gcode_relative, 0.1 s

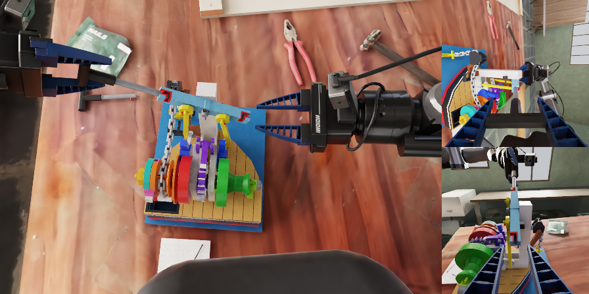R 403 -100 219, 15 98 -15, 99 -15 0, 35. L 445 153 319, 12 -91 -40, -7 -41 91, 66. Camera 134 -7 775, 37 -3 -93, -7 -100 0

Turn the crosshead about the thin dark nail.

T1 G91 G1 X0.0 Y0.0 Z0.0 A0.0 B0.0 C0.0 S35.5
T2 G91 G1 X-0.3 Y-2.2 Z-0.7 A0.0 B0.0 C0.0 S50.8
